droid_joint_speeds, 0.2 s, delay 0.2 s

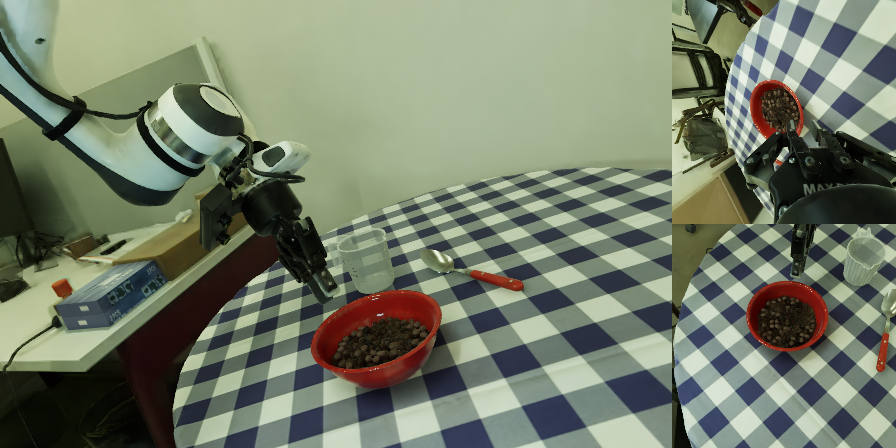R joints 36 40 -24 -111 -15 128 46, 540 33 83, -19 -50 -85, 29 79 -53, 32. Camera 149 -384 348, 70 65 -30, 56 -76 -32

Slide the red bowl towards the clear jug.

[0.04, 0.01, -0.04, 0.00, 0.04, 0.00, -0.02, 0.64]
